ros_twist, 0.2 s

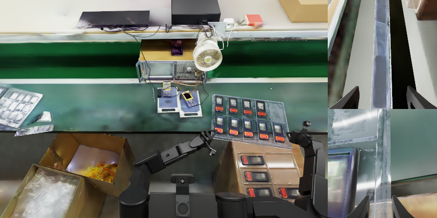R 433 -658 778, 69 8 -72, -13 -96 -23, 23. L 444 -220 767, 54 -84 0, -1 0 -100, 49. Camera -123 48 1860, 56 3 -83, 2 -100 -3

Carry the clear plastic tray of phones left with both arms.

right_twist: {linear: {x: 0.000, y: 0.000, z: 0.000}, angular: {x: 0.00, y: 0.00, z: 0.00}}
right_gripper: {position: 0.023}
left_twist: {linear: {x: -0.001, y: 0.001, z: -0.002}, angular: {x: 0.00, y: 0.00, z: 0.00}}
left_gripper: {position: 0.050}
